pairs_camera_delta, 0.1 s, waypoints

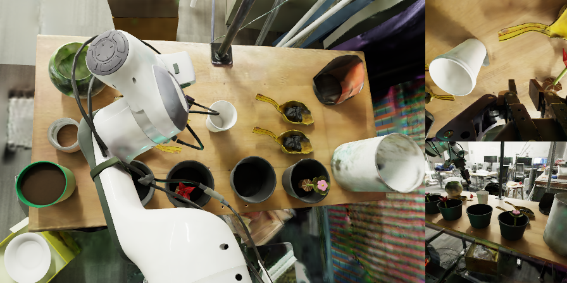R -92 -119 699, 16 2 99, -86 -49 15, 19. Camera 842, 21 -16 -97

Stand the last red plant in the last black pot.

position x=-49 y=-28 z=+12 rotation rx=+11.8 ry=+3.1 rz=+9.5 grip=+1
